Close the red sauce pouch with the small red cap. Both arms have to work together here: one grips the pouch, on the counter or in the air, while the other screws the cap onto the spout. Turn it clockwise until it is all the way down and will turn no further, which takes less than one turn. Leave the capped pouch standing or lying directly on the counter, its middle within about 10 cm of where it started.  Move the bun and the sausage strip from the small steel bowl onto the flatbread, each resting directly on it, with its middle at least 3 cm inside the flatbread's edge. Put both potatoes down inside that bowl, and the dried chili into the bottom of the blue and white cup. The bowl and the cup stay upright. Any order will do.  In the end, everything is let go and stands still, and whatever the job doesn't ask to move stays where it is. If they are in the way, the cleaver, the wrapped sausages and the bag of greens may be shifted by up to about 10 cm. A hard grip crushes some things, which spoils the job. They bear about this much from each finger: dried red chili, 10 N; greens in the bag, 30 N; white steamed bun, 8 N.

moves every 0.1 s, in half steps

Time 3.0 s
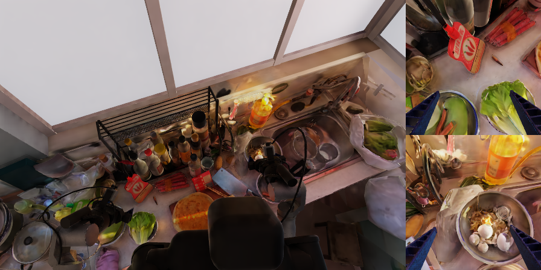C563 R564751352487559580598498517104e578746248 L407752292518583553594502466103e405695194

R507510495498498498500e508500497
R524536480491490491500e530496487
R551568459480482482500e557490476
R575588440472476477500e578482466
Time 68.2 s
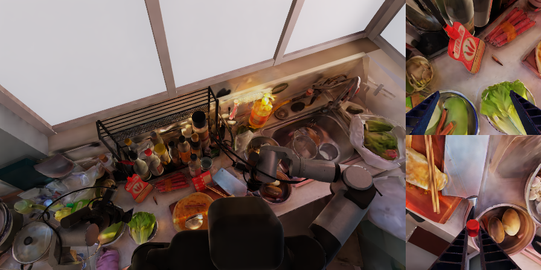C563 R553758316495600504552500586017e613675295 L407752292518583553594502466103e405695194

R494482517504518504490
R497492508
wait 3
L500502500e500502500
L500512498496496500500e500508502
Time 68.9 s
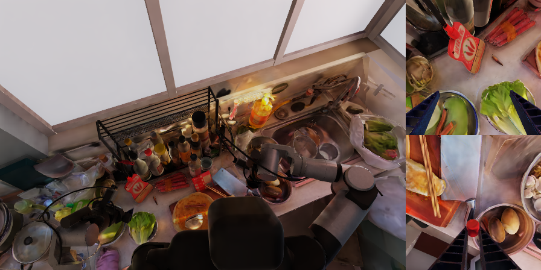C563 R553756318493600506558499581017e613674294 L407753292517583552594502466103e405696195

L501524494492490499500e501516506
L501534492490488499500e503522506
L503542492490484501500e503530510
L505548494488480501500e505536513
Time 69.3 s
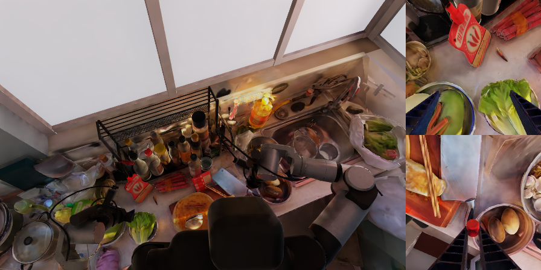C563 R553756318493600506558499581017e613674294 L406760290511587547597500477103e405700196

L508550497488478501500e504540519
L506550501488474503500e506544523
L510548503489472505500e507546525
L511544511493470505500e509548529
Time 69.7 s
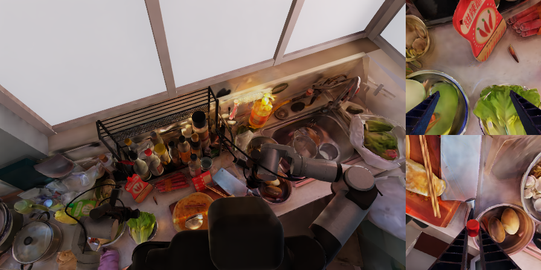C563 R553756318493600506558499581017e613674294 L406769290500591542600502496103e406708200

L514538518497468506500e511548531
L514530524499468508500e512548535
L517520530503468508500e512548539
L518510538509466509500e514546542
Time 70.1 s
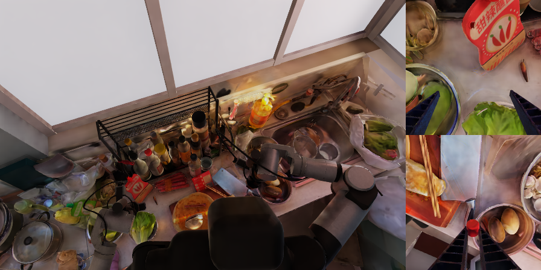C563 R553756318493600506558499581017e613674294 L407776295481590539596509525103e409719209

L520502540513466507500e516542540
L522494543517468506500e516538540
L521486544519470506500e516536540
L524478543521470506500e516532542
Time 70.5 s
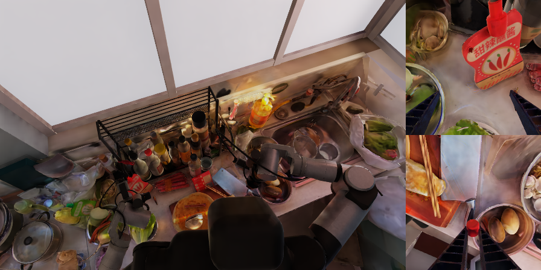C563 R553756318493600506558499581017e613674294 L410774304465583544586510550103e412726217

L524474541524472505500e514528540
L524474537522478502500e515522534
L521474532520482500500e513518530
L517476526518484500500e512514523
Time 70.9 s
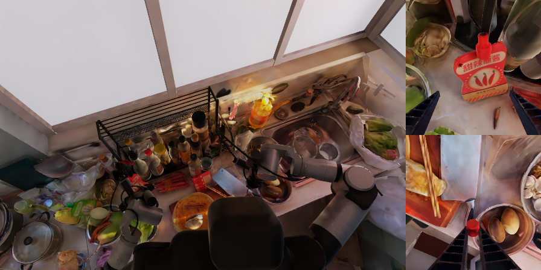C563 R553756318493600506558499581017e613674294 L413769311457576549577503564103e414731223

L514482518514488499500e508510517
L511490511508494499500e505506511
L506496505e502502504
hold
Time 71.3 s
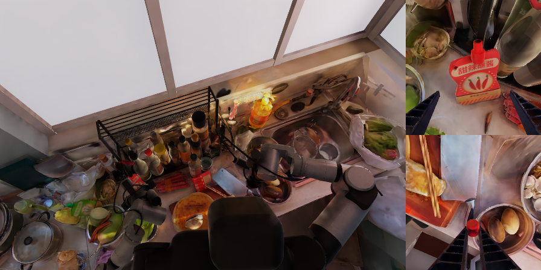C563 R553756318493600506558499581017e613674294 L414767313454573551573499568103e416732225

hold
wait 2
L498510504506498505500
L495520508509494509500
L498530502507494509500
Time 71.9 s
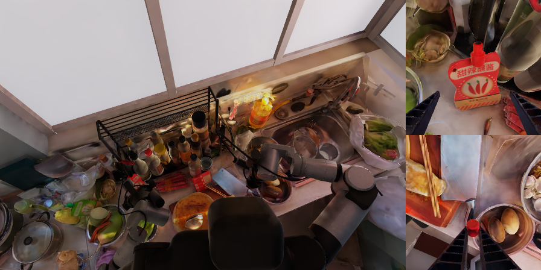C563 R553756318493600506558499581017e613674294 L414769315449568553571498570103e417733224

L498530504507494511500
L496532504507494511500
L495532506507494509500
L494530503507494509500e530516487
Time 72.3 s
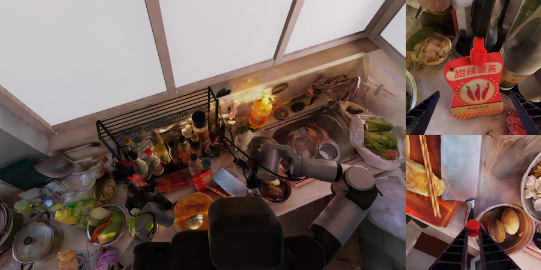C563 R553756318493600506558499581016e613674294 L412774316442560555568499573103e421735222

L498522500503496506500e527514489
L498520500504496504500
L493516505507496507500
L494520503505496507500
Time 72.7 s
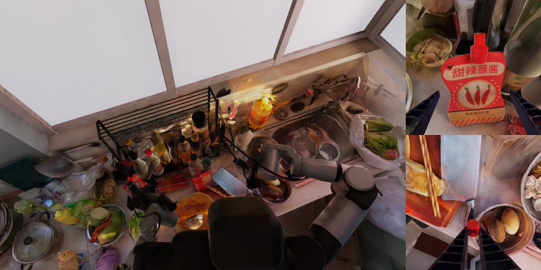C563 R553756318493600506558499581016e613674294 L411777318438554556566498575103e425737221

L494520501503496506500
L494516503503496506500
L496514504504498504500
L498512504502498504500
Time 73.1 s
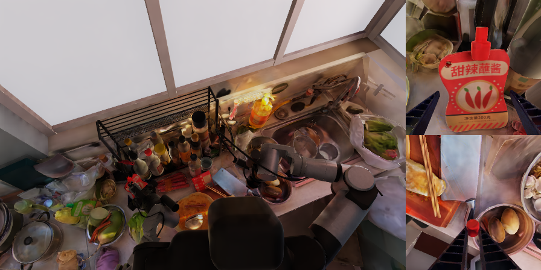C563 R553756318493600506558499581016e613674294 L410779318434550556564498577103e427738221

L496510502502498502500
L496508504
L494506503502498502500
L492506503
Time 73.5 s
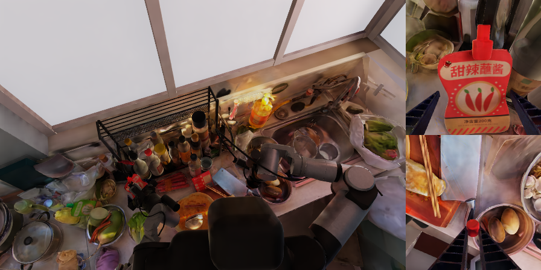C563 R553756318493600506558499581016e613674294 L409780319433548556563498577103e427739222

L496506504502500502500
L496506504
L496506502500498502500
L496506502
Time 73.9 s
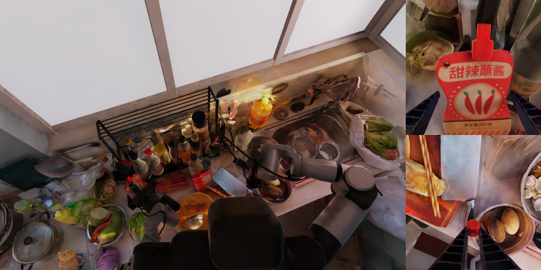C563 R553756318493600506558499581016e613674294 L408781320432547556563498578103e428739222

L496506502500500502500
L496504502502500502500
L496504502
L496506502
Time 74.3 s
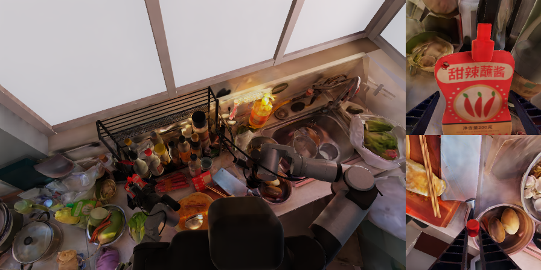C563 R553756318493600506558499581016e613674294 L408782320431546557563498578103e428739223

L496506502500498502500
L496504504
L496506504
L496506502502500502500
